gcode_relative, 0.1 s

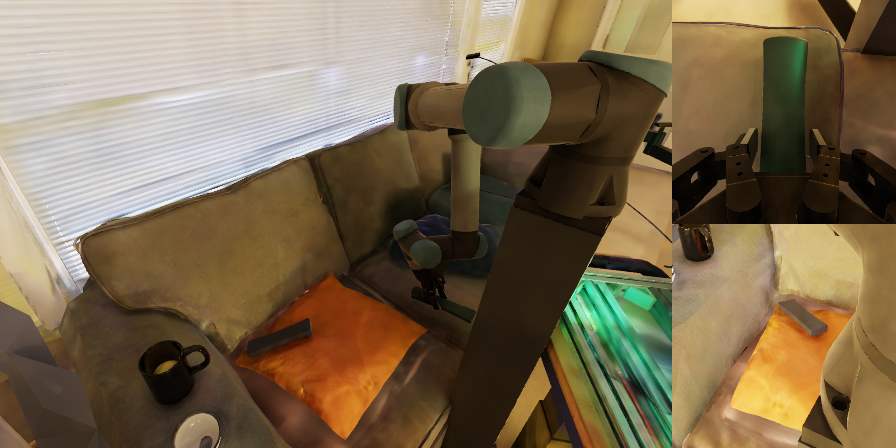R 247 -156 70, -48 -18 -86, -17 98 -11, 46. Camera -75 672 907, 59 -60 -55, -72 -70 0

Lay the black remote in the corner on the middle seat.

G91 G1 X-0.1 Y0.4 Z0.4 A0.0 B0.0 C0.0 S6.1
